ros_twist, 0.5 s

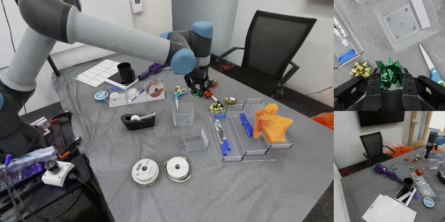R 745 -253 115, -1 1 -100, -45 89 1, 28. Camera 273 -731 613, 39 63 -67, 82 -57 -6

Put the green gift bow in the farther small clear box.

twist: {linear: {x: -0.090, y: -0.005, z: 0.011}, angular: {x: 0.00, y: 0.00, z: -0.28}}
gripper: {position: 0.000}
